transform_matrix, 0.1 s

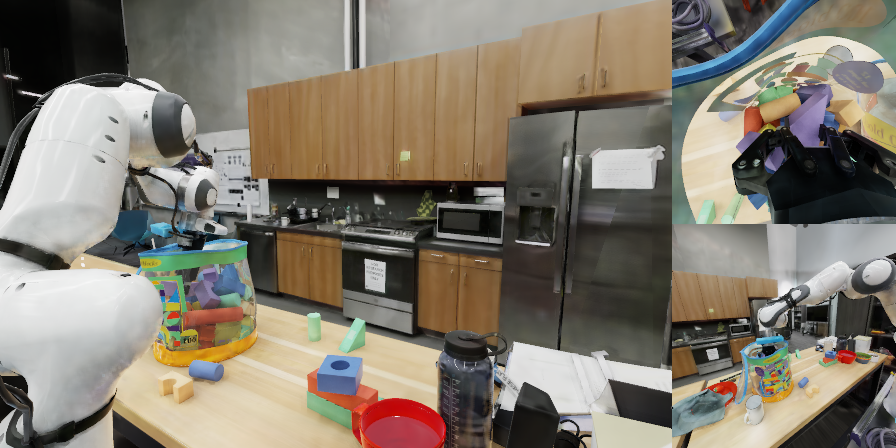R 492 414 175, -26 10 -96, 38 93 -1, 47. Camera -173 -478 490, 86 50 -14, 50 -87 -3
matrix: -0.889 0.377 -0.260 0.492 0.364 0.926 0.099 0.414 0.278 -0.007 -0.961 0.175; gripper: 0.047

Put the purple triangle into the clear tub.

matrix: -0.890 0.374 -0.259 0.494 0.362 0.927 0.097 0.415 0.277 -0.008 -0.961 0.174; gripper: 0.010
